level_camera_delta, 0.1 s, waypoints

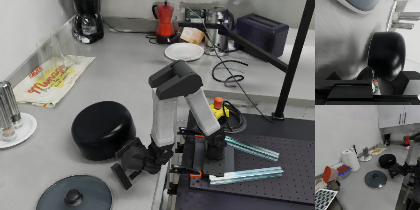R -88 832 886, -56 44 70, -42 -88 22, 64. Camera 884, 0 58 81, 100 0 0

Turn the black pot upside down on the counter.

R500515475476500498496
